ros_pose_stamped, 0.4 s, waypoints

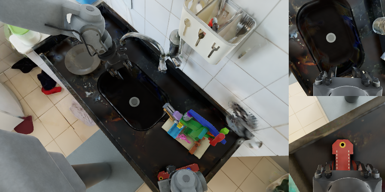R 331 -297 179, -1 1 -100, 45 89 0, 52. L 463 136 414, 15 -26 -96, 91 -35 23, 41. Camera 293 -157 1080, 23 25 -94, 73 -68 0
right_pose: {position: {x: 0.3307, y: -0.2974, z: 0.1794}, orientation: {x: -0.233, y: -0.973, z: -0.001, w: 0.007}}
right_gripper: {position: 0.0518}
left_pose: {position: {x: 0.4631, y: 0.1358, z: 0.4137}, orientation: {x: 0.822, y: 0.550, z: -0.011, w: 0.149}}
left_gripper: {position: 0.0414}

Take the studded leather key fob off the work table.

right_pose: {position: {x: 0.3304, y: -0.2974, z: 0.2064}, orientation: {x: -0.232, y: -0.973, z: -0.001, w: 0.008}}
right_gripper: {position: 0.0528}
left_pose: {position: {x: 0.4630, y: 0.1357, z: 0.4136}, orientation: {x: 0.822, y: 0.550, z: -0.011, w: 0.148}}
left_gripper: {position: 0.0419}
